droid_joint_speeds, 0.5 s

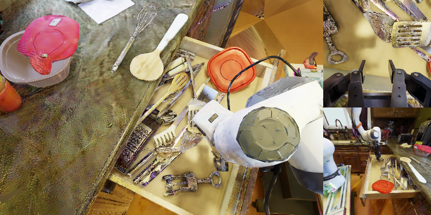R joints 48 8 -29 -138 -14 138 29, 449 107 -58, -6 -26 -97, 1 -97 26, 42. Camera 593 288 514, 3 -45 -89, -100 -7 0

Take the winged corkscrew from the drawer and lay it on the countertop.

[-0.09, 0.05, 0.17, 0.02, 0.37, 0.21, -0.43, 0.53]
